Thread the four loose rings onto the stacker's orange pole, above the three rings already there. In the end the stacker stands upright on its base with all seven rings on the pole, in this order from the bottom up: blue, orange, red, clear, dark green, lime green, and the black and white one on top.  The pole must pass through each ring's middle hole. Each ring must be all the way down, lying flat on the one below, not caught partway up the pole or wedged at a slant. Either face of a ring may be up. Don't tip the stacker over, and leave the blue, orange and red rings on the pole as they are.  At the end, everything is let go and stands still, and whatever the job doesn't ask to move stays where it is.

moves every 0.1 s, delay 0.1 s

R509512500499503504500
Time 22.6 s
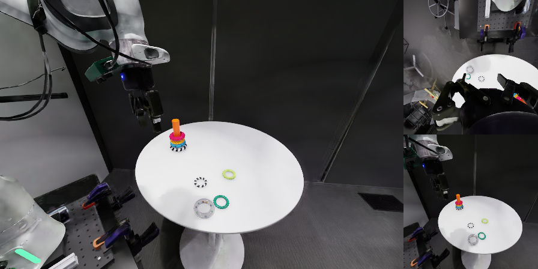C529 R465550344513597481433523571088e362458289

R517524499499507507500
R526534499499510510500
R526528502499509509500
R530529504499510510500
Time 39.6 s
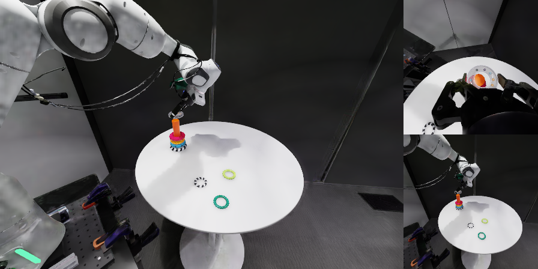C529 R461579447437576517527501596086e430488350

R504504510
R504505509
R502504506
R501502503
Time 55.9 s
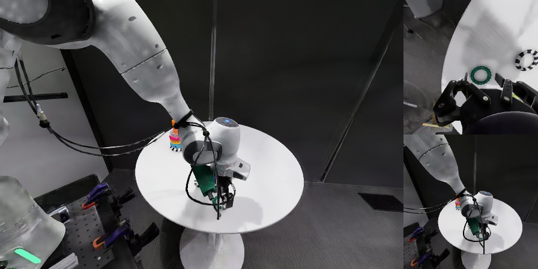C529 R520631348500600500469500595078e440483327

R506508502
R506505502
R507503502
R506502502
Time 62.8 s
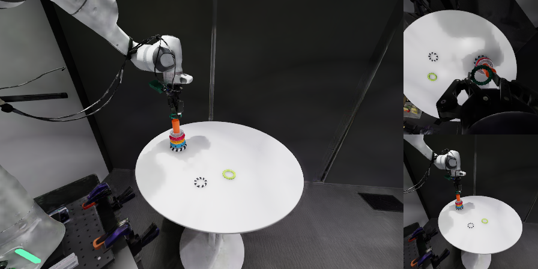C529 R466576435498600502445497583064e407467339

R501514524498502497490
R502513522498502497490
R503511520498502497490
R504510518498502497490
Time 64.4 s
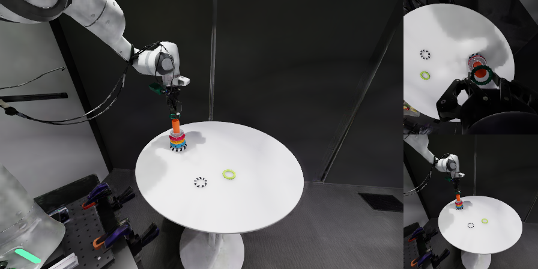C529 R463581445500600500445500584064e410472346

hold
R500498500
R499497499
R499498498
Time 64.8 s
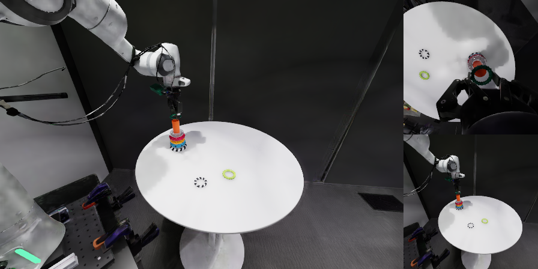C529 R464581446500600500445500584064e410473347

R499499498
R499499497
R499499497
R499499497
R499499497
R499499497
R498503497
R497507496
R497510496
R498512496
R499514498
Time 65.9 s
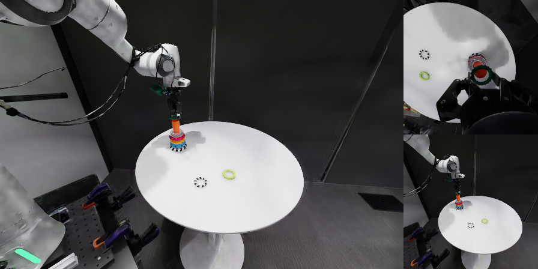C529 R463583445499600500445500584064e410473347

R500516500
R502521502
R502525504
R503530504
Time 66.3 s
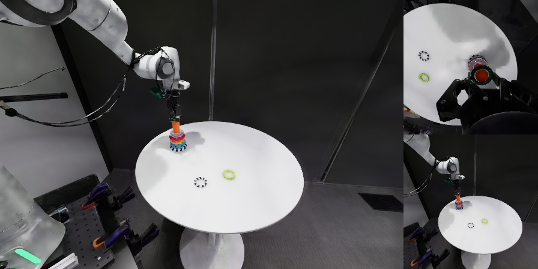C529 R463586444499600499445500584064e411473347

R503531504
R503532503
R503524503
R503519504
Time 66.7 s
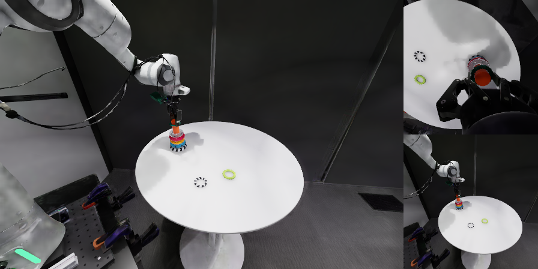C529 R462593444499600499445500584064e412475349

R503516504
R503515503
R503516503
R503517503
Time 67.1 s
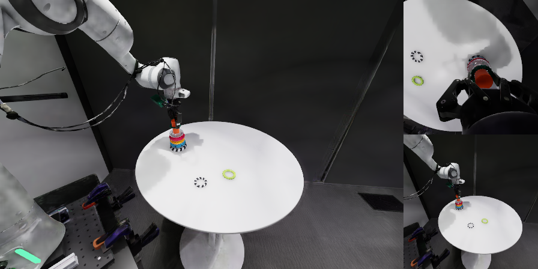C529 R462596444499600499445500583064e413477350

R503517503
R503516503
R503513502
R503510502
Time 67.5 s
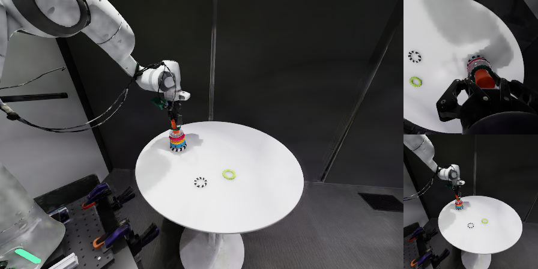C529 R462599444499600499445500583064e413478351

R503507502
R503506502
R503506502
R503506502
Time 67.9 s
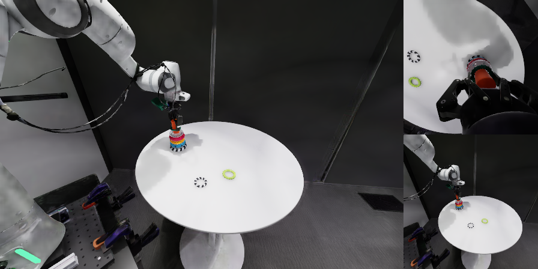C529 R463600445499600500445500583064e414478352

R502505501
R502503500
hold
hold
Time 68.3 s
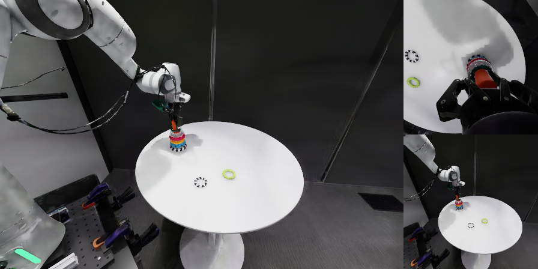C529 R463601445500600500445499584064e414478352

hold
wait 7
R500498500500500500515
R500498500500500500515
R500498500500500500515
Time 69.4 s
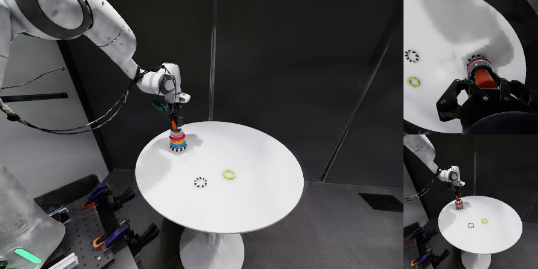C529 R463601445500600500445500584067e414479352

R500498500500500500508
hold
hold
hold
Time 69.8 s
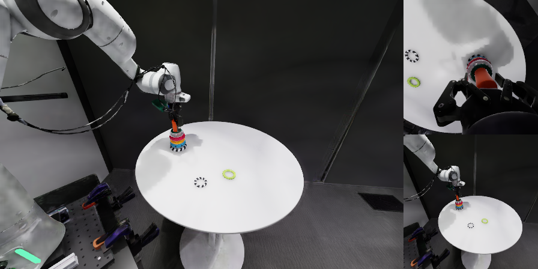C529 R463601445500600501445500584078e414478352

hold
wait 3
R499478499
R499454499
R502434497
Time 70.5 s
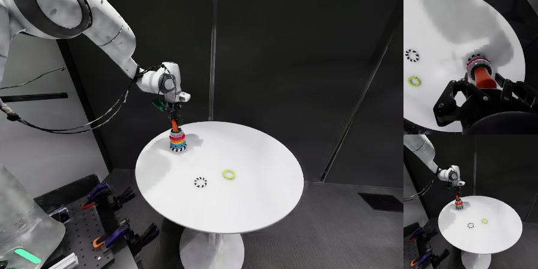C529 R464599445500600501445500584078e413477351

R504422495499499500500
R514441486
R524465477
R533487470500497502500
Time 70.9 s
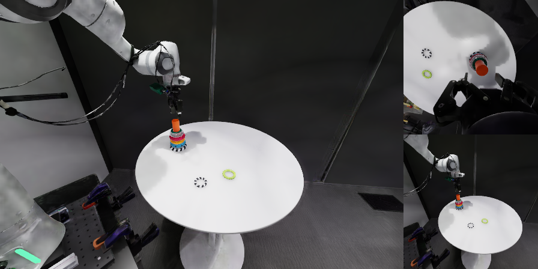C529 R466578443502600500446501584078e410471345

R537506468500496503500
R536516467500496503500
R533520469500496503500
R521517481501496503500
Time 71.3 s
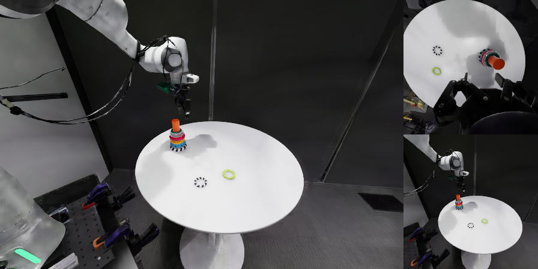C529 R479577432502600498446503584078e412470342

R520521485502496503500
R522525486503496502500
R527529483503496502500
R522525487503496502500
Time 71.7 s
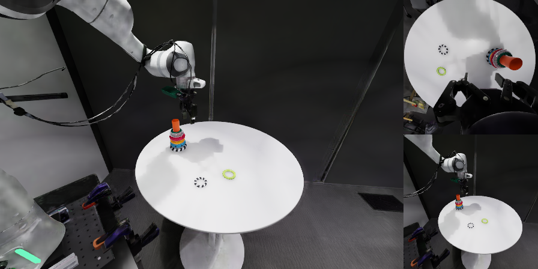C529 R485581426502600497445504584078e414470341

R524526486503496503500
R525527486503496503500
R528530484504496502500
R522526489504496502500
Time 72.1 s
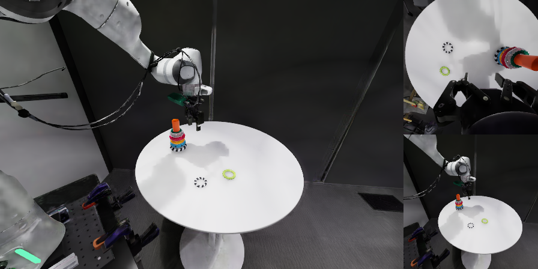C529 R494588418502600497444504583078e418473340

R523527488504497502500
R524528486504497503500
R528530484504496503500
R523525488504497502500
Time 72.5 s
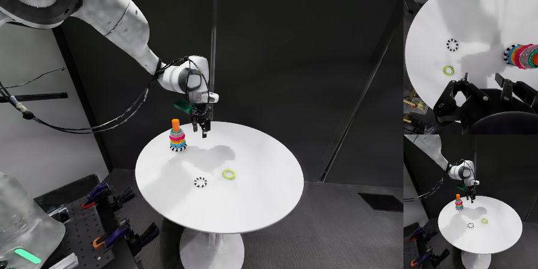C529 R501594412502600497443504582078e422475340

R525527488504497502500
R526528488504497502500
R530530486504496502500
R525525491504497502500
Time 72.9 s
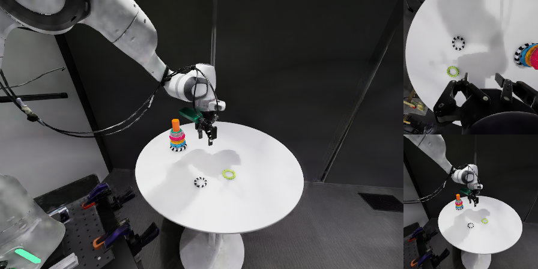C529 R507601405502600497442503582078e426478340

R528526491504497502500
R530527491504497502500
R534530488504496502500
R529526492504497501500
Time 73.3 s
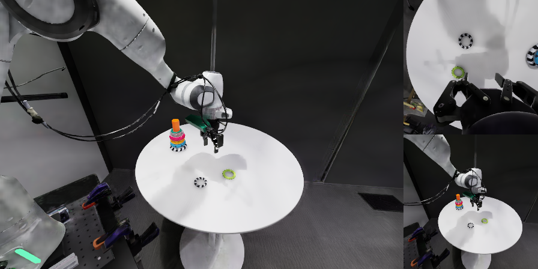C529 R514607399501600497442503581078e431481339

R531528491504497501500
R532529490504497501500
R533530489504497502500
R529526492504497502500
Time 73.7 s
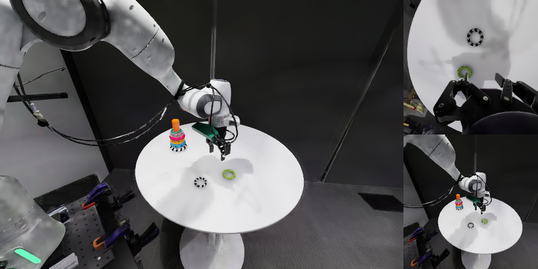C529 R520612394501600497441503581078e435485339

R528525494504497501500
R525523496504497501500
R522521498504497501500
R520519499504497501500
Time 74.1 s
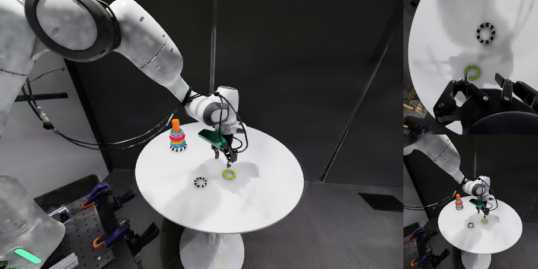C529 R527617389501600496440503580078e440489339

R519517500504497501500
R517515501504498501500
R515514502504498501500
R514514502504498501500
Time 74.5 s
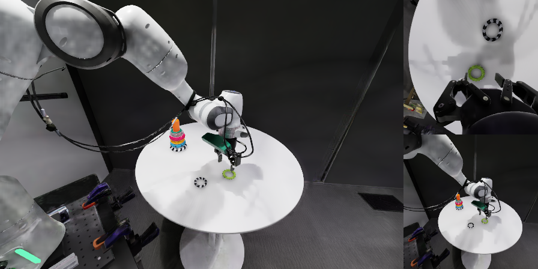C529 R530620387501600496440503580078e442492338

R513514501504498501500
R513514501504498501500
R511512502504498501500
R509511504504498501500
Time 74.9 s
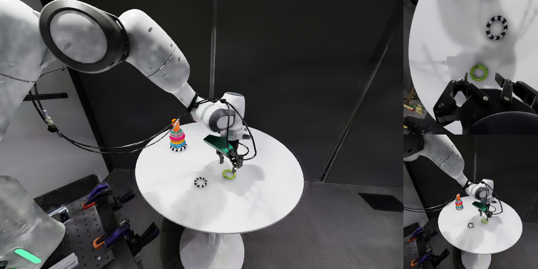C529 R532622385501600496440503580078e443494338

R508509505504498501500
R507508506504498501500
R507508506504498501500
R506508505504498501500
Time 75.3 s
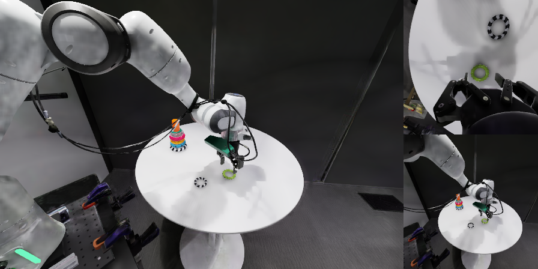C529 R533622385501600497440503580078e444495338

R505508504504498501500
R504506503503499501500
R502503503
R500500503
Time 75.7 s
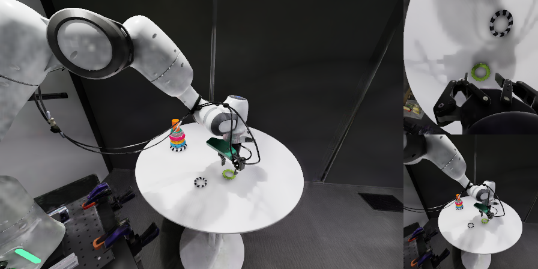C529 R535625385500600500439500579078e445496338

R499499503
R498498502
R498499501
R498499499
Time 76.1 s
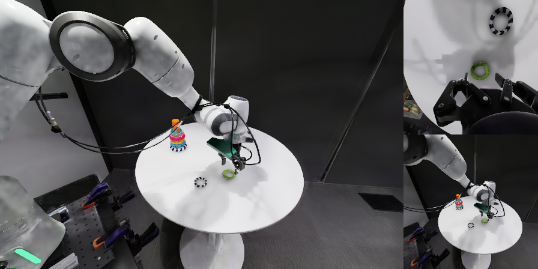C529 R535624387500600500438500579078e446497338

R499499498
R499499498
R499499498
R498499499
R498499499
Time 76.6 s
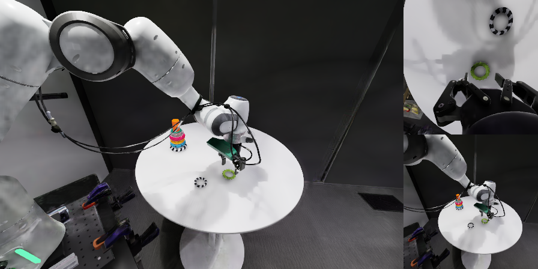C529 R535624386500600501438499579078e446497338

R498499499
R498499499
R498499499
R499506500
R499512500
R499516501
R500518501
R502516502
R504515503
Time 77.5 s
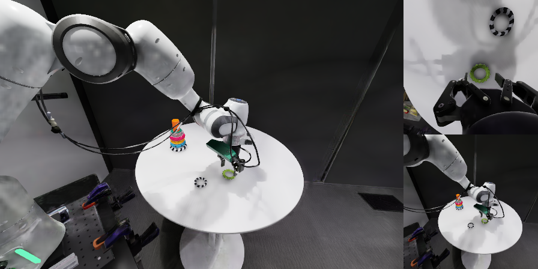C529 R534627386499600500438499579078e446498338

R505514503
R505513503
R506514503
R506512504
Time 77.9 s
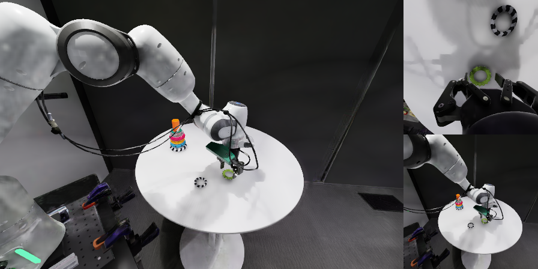C529 R533631386499600500438499579078e447500338

R506509504
R507507504
R507505504
R507504504
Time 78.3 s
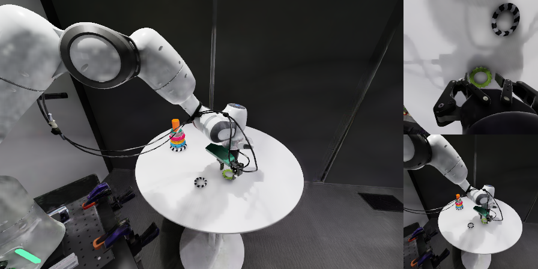C529 R533632386498600500438499579078e447501338

R507504504
R506505503
R504504502
R502503501
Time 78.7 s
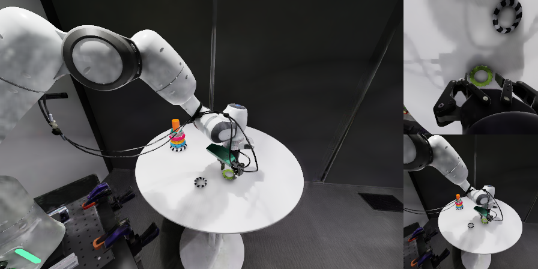C529 R534632386499600500438499579078e448502339

hold
hold
hold
hold
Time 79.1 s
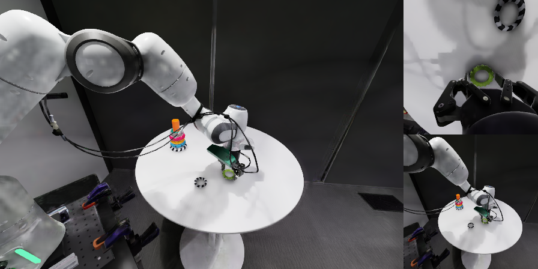C529 R535633387500600501438499579078e448503339

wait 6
R499499499499500500460
R499499499499500500460
R499499499499500500460
R500499498499500500460
